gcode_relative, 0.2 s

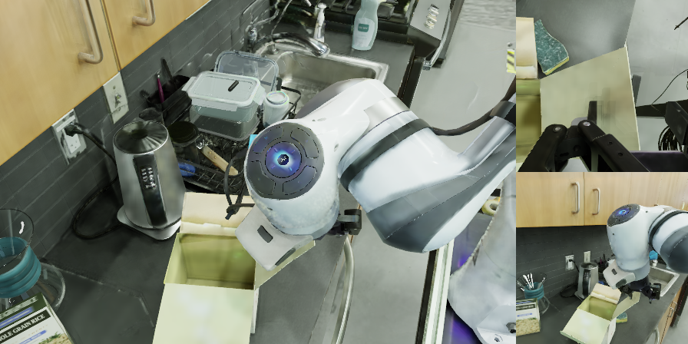R 310 93 262, -2 -51 -86, -97 -21 15, 69. Camera 241 528 801, 26 -67 -69, -93 -36 0

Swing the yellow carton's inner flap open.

G91 G1 X4.9 Y3.6 Z0.0 A-1.6 B-9.9 C-0.4 S53.9
